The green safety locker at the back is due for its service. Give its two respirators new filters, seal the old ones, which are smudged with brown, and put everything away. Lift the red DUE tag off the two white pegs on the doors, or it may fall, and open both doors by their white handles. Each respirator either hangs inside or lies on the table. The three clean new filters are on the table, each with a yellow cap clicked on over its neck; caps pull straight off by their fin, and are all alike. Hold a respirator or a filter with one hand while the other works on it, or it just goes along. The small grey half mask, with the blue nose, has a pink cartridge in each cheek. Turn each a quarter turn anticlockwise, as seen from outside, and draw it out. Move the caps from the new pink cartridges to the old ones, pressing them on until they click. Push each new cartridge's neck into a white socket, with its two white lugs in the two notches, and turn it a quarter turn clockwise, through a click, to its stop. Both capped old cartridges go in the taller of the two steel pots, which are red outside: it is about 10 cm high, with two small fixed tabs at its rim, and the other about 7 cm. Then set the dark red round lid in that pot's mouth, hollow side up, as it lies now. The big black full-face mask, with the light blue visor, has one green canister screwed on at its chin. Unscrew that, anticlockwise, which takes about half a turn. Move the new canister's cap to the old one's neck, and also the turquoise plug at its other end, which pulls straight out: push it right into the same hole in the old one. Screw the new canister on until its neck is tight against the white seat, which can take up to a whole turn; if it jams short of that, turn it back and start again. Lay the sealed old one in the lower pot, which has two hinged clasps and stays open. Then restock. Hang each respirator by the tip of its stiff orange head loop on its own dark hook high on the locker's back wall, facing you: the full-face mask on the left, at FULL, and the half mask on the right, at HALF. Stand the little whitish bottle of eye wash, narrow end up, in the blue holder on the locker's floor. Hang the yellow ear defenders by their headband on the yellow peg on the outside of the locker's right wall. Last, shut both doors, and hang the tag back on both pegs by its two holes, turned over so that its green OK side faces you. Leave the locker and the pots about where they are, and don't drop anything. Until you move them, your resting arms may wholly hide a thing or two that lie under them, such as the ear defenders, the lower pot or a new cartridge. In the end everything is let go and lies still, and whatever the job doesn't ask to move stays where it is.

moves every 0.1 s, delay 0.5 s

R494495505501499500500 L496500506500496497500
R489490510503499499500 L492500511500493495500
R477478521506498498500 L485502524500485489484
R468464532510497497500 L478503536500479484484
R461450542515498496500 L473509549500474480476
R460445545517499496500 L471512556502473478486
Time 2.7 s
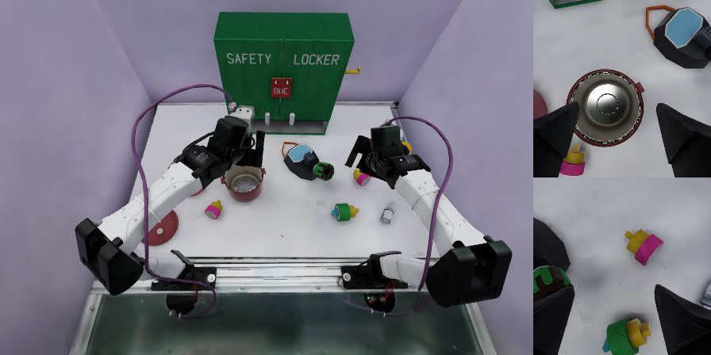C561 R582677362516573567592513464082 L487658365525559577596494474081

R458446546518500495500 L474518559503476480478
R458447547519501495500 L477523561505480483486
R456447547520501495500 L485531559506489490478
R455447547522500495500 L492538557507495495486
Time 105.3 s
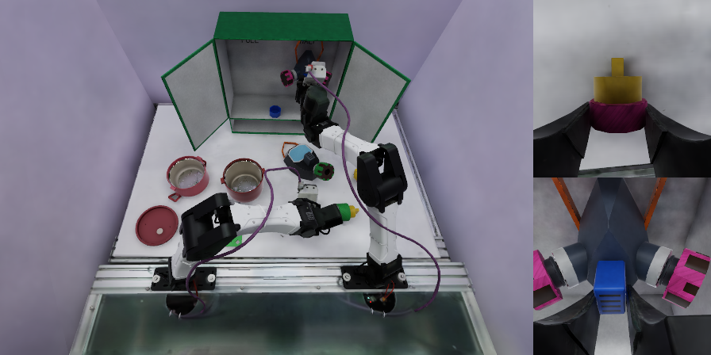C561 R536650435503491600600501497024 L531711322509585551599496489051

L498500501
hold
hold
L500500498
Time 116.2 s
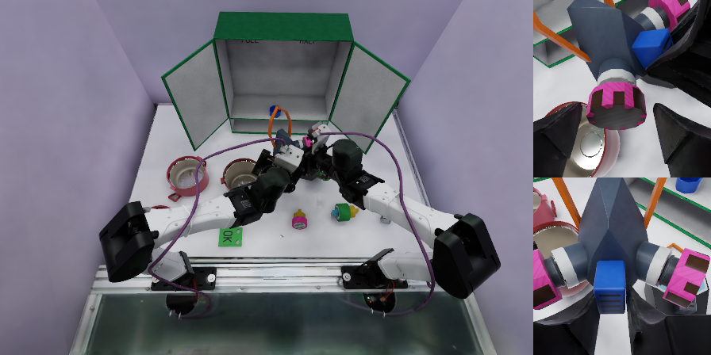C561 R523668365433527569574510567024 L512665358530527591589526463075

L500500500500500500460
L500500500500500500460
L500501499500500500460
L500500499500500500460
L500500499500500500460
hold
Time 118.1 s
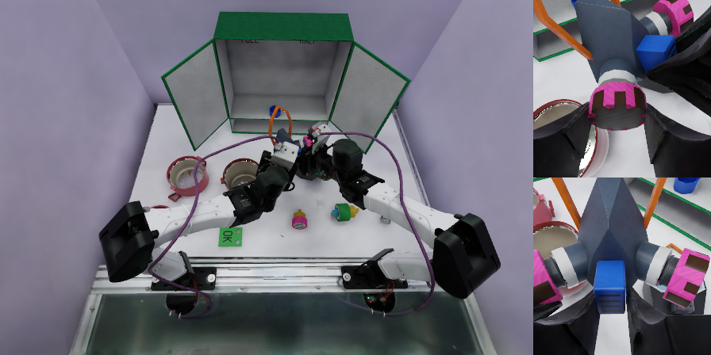C561 R524668365434527570574509566024 L512665359529527592594511467051

L500500497487489456490
L501500497488489455490
L501499497488489455490
L501499497488490455490
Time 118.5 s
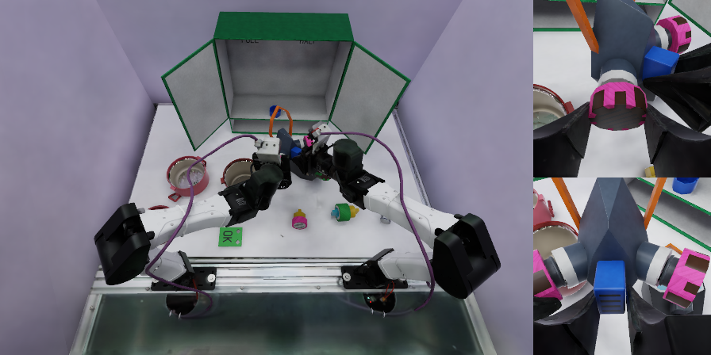C561 R524668365434527570574509566024 L512665359529526592594475477051

L501498497487490456490
L501498497487490456490
L502498497489492462490
L501499497491494468490
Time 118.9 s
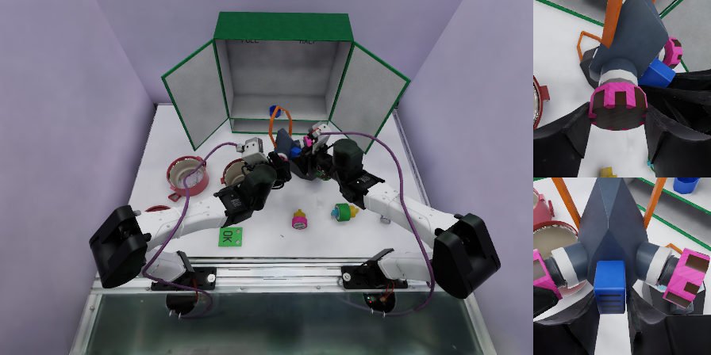C561 R524668365434528570574509566024 L512666359529526592580440492051

R498501499 L501500496494497478490
R498501499 L501500496496499486490
R498501499 L501501496498501492490
R498501499 L501501496499501495490
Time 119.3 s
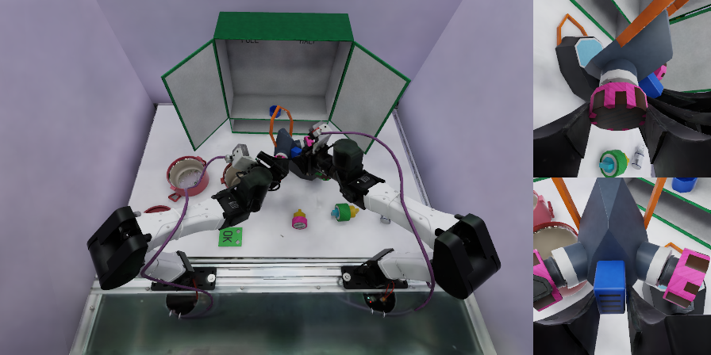C561 R524668365435527570575511565024 L512666359528525593551415507051

R498501499 L501501496499502496490
R498501499 L501501496499502497490
R498501499 L500501497499502498490
R498501499 L501501496
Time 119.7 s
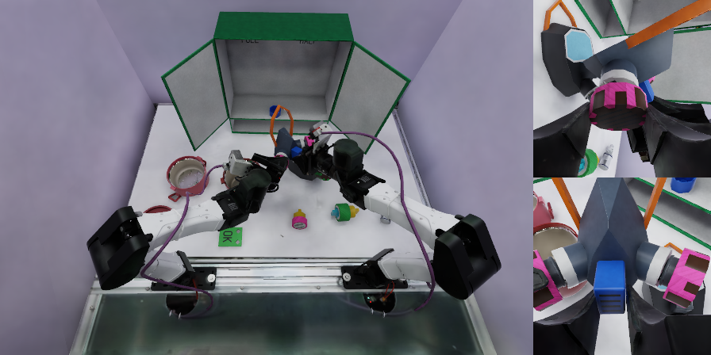C561 R524667366435527571575511565024 L512665359527524593533407514051

L501501497
L501501498
hold
hold
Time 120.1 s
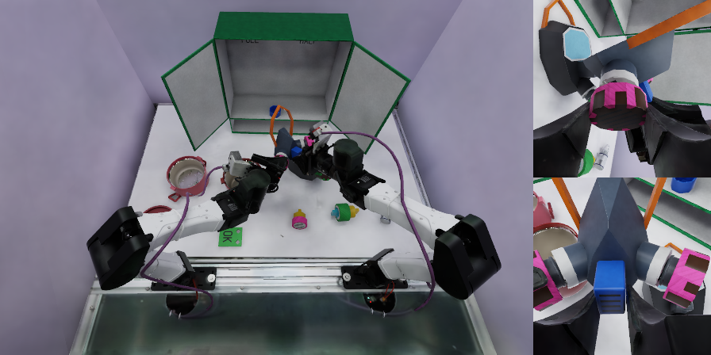C561 R524667365435527571575511565024 L512666359528524593530406515051

L500500496
L500499493
L500499491
L499499489
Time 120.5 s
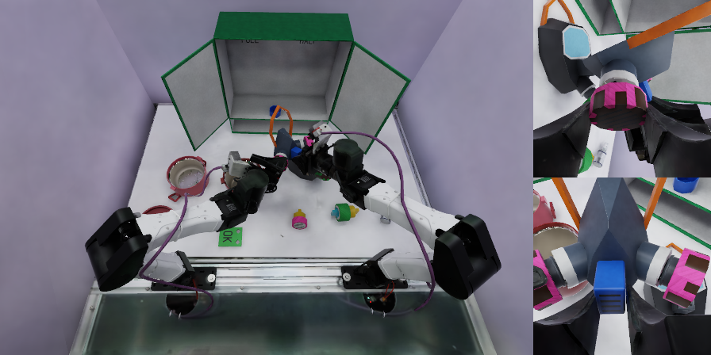C561 R524667365434527570574511566024 L511665359529524593529406515051

R502502501 L500499488
R503502503 L500499488
R505502504 L502499490
R505502504500503499490 L502500492
R505502504 L503500494
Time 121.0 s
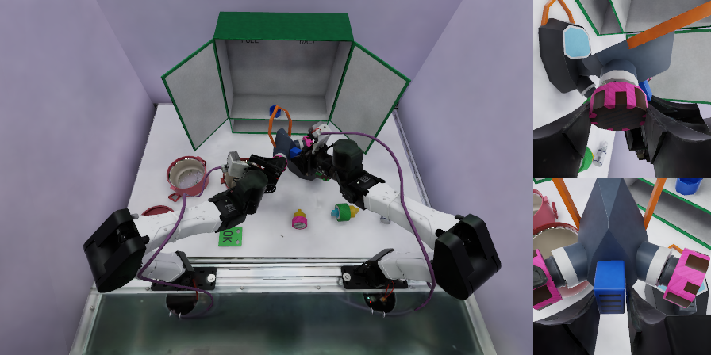C561 R523667365433527569573511567024 L511665358529524593529406515051

R504502503 L503500495
R504502503 L503500495
R504502503 L503501495
R503502502 L503501495
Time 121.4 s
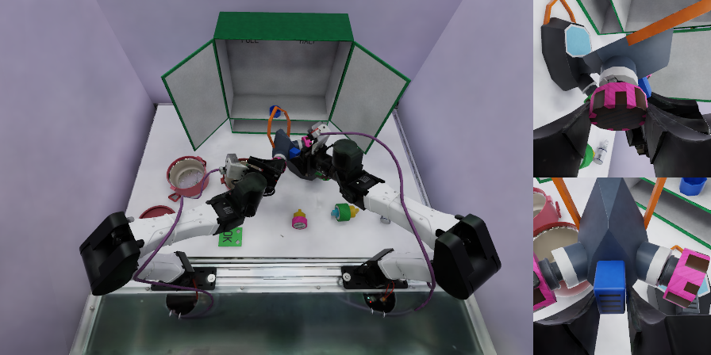C561 R522667364432527568573511568024 L510665356528524593529406515051

R502502501 L498501500
R502503500 L492501506500496501490
R501503500 L492500506501496501490
R501503500 L493499505501497500490
R500503499 L495499504
